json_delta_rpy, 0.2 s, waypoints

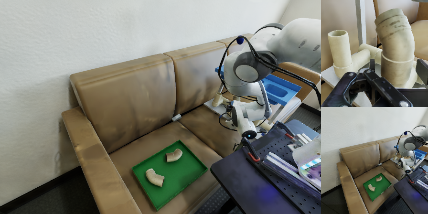R 486 -252 149, 73 -65 -22, -67 -74 -3, 67. Camera 29 642 820, 64 -40 -66, -47 -88 7

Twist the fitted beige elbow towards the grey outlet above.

{"arm": {"position": {"x": 4.8, "y": -3.4, "z": 2.1}, "rotation": {"roll": -0.5, "pitch": -0.1, "yaw": 1.2}, "grip": 0.29}}
